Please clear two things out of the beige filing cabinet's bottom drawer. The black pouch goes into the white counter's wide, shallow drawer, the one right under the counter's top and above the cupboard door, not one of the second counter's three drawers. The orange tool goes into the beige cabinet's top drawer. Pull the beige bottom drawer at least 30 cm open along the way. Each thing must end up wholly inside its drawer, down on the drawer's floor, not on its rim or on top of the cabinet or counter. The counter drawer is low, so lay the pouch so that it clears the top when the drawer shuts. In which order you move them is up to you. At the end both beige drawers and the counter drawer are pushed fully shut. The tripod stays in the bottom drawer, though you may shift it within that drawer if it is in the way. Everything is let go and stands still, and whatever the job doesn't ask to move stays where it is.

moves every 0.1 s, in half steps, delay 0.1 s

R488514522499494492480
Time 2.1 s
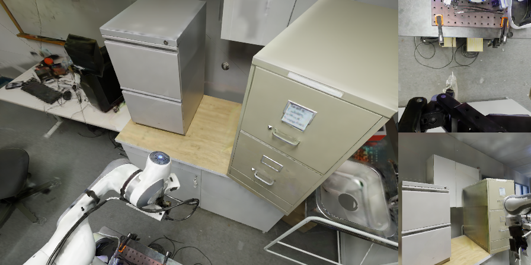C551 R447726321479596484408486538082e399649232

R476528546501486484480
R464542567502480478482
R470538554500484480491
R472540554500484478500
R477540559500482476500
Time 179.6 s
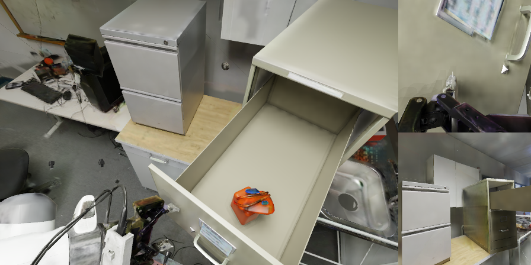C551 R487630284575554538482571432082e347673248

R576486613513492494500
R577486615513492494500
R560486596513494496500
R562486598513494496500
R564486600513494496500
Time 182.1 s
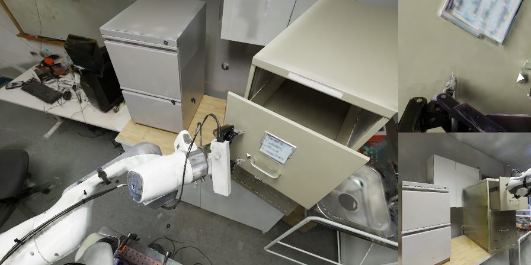C551 R534630343579529555507584446082e388646257

R573486616513490498500
R561486602511492498500
R565486605511492498500
R568486609511492498500
R570486612509492497500
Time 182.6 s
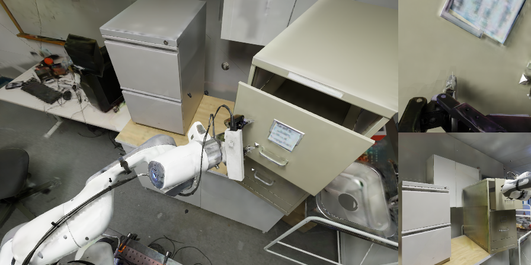C551 R543630355578524557511585449082e400644262

R562486600509492497500
R558486595508492499500
R552486586508494501500
R545486579506494503500
R540486572506494503500
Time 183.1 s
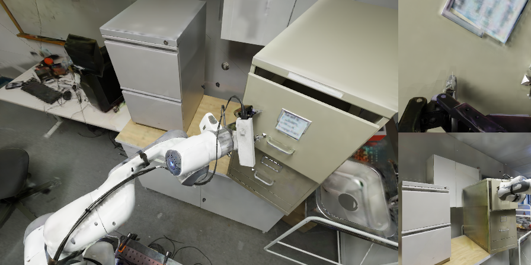C551 R552630366578521559514586451082e412644267

R536486563506494503500
R531486556508496503500
R526486551508496503500
R524486547508496503500
R523486545506496503500
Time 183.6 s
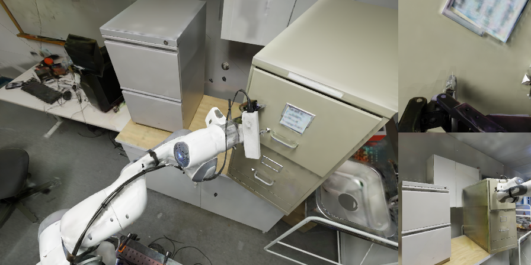C551 R556630372578521559515586451082e419645270

R523486545506496503500
R519486542505496505500
R516486537505496505500
R513486533505496505500
R509486528505496505500
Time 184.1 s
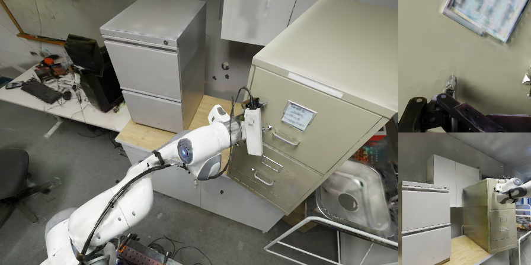C551 R558630374578520559515586451082e422645271

R500500500500500500500
hold
hold
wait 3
R483512479495500503500
R467526458493500507500
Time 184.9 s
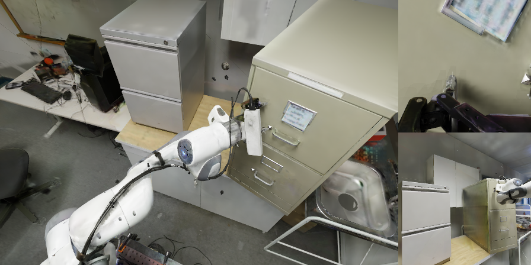C551 R558631374578520559516586451082e422645270

R459530446492500509500
R453546441488502510500
R451564443485502514500
R454582447483502515500
R463594457483502517500
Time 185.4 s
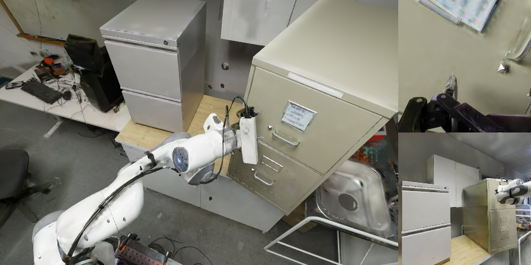C551 R554639369577526559513583446082e415644268

R469598466483502517500
R475600471483502517500
R480574476487502514500
R481572478486500512500
R481574480486500512500
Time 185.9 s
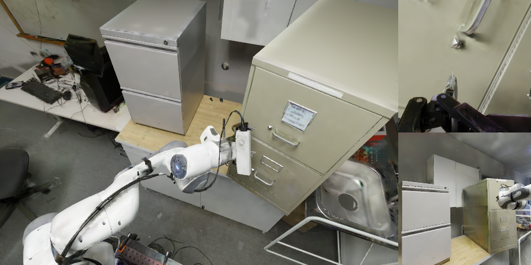C551 R550656366575537555506579439082e411644267

R481586480483500513500
R483566483486502512500
R484568487486502512500
R486572487486502512500
R488584486485504514500
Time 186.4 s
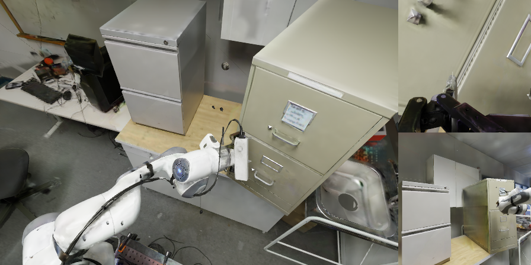C551 R549671365572546553503574432082e410644267

R492564486488504512500
R506564499490504510500
R516560511492504511500
R522554516494504509500
R530542524499504508500
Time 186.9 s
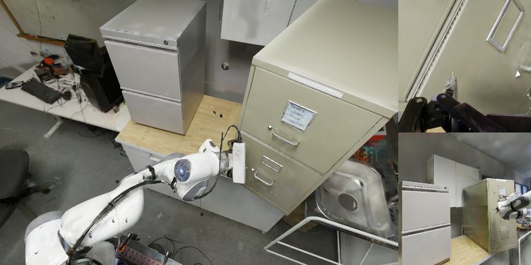C551 R547684365569553549500568427082e412644268

R536526529501504506500
R538508529504504503500
R538496529504504503500
R538488527506504501500
R536484525506504501500
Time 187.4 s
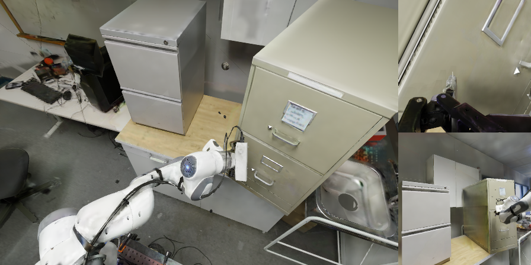C551 R550691370568556547498566425082e418645270

R529484517506504501500
R528484515506504503500
R528484515506504503500
R527484517504504503500
R527486517
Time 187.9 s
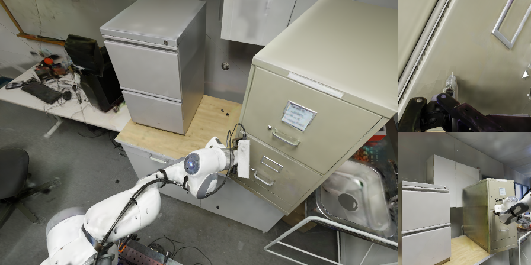C551 R553691373568555548498567425082e423645271

R526486515504504503500
R526486515506504503500
R526486513505504505500
R524486512505504505500
R524486512505502505500
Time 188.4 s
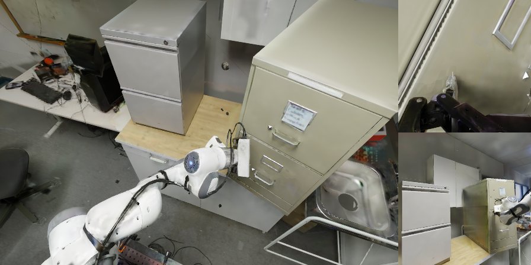C551 R553691373569555547498566425082e423645271

R524486512505502505500
R524486512505502505500
R524486512505502505500
R524486512505502505500
R524486512505502505500
R524486512505502505500
R524486512505502505500
R524486512505502505500
R524486512505502505500
R508474491505502505500
R491464468505502505500
R480456454
R460452436
R444454427
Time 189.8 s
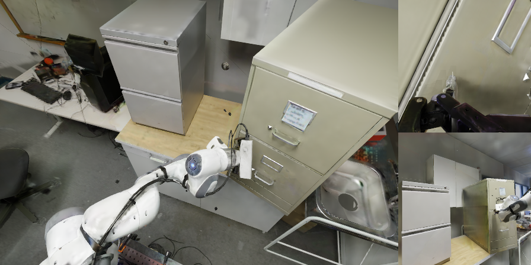C551 R554688371568555549498569427082e421645271

R438460424
R448470436
R453476443
R458484450
R463486455
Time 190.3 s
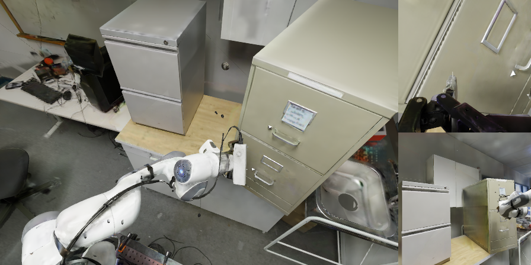C551 R546682362569554548498568427082e409644268

R466486460
R470486464
R473488469
R475488471
R476490474
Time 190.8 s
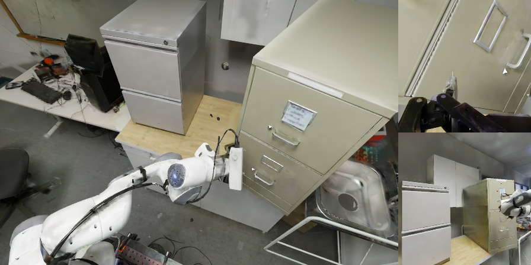C551 R543680357569554548498568427082e403644265

R476488475
R477490478
R481492482
R484494487
R486496489
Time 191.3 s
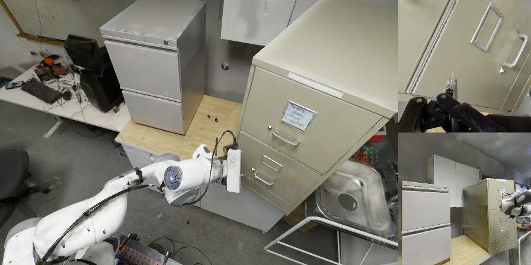C551 R541679354569554548498568426082e400644264

R488496490
R489494492
R493494495
R496498497
hold
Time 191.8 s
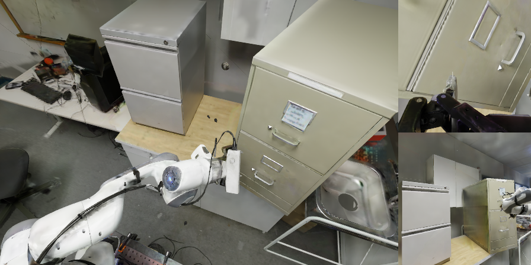C551 R539678353568555548496568427082e398644263

hold
hold
hold
hold
hold
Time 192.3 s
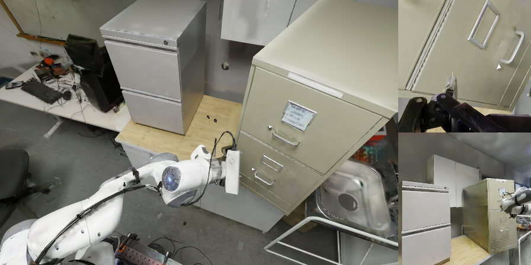C551 R539678353568556548496568426082e398644263

hold
hold
hold
hold
hold
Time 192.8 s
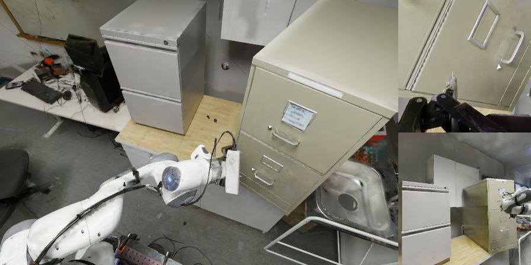C551 R539678353568556548496568426082e398644263

hold
hold
hold
hold
hold
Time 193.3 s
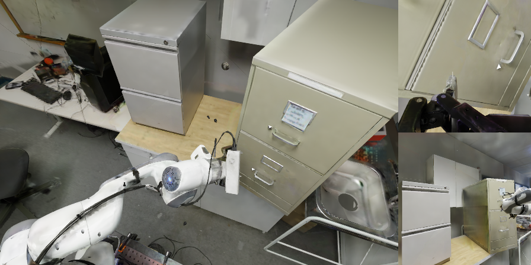C551 R539678353568556548496568426082e398644263

R502498502
R502496502
R502496502
R502496502
done
